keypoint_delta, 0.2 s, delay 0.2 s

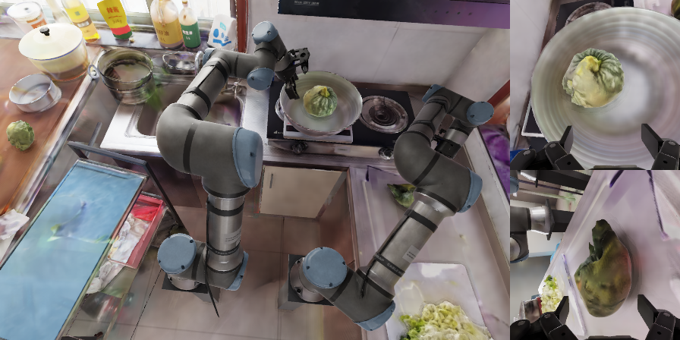R 723 964 540, -47 57 -67, 35 82 45, 88. L 186 769 836, 47 86 16, -1 19 -98, 87. Camera 1055, 2 86 51, 100 -2 0

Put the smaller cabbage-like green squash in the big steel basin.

R485532492509488492497494490 L500500500500501496500500504
